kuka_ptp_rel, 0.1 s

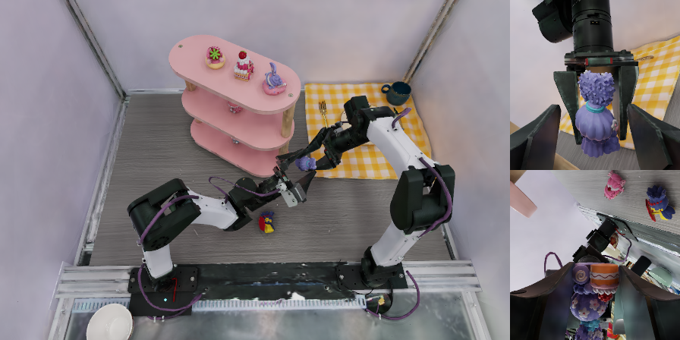R joints 7 98 81 -63 -49 49, 291 -118 193, 0 76 -65, -58 -52 -62, 40. L joints -59 103 42 77 6 38, 260 -113 228, 41 -87 27, -62 -48 -62, 65. Camera -174 26 955, 50 0 -87, -1 -100 -1

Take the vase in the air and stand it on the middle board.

R: GRIP(0.0)
L: PTP_REL {A1 -0.02, A2 0.18, A3 0.06, A4 0.15, A5 -0.04, A6 -0.11}
L: GRIP(61.5)
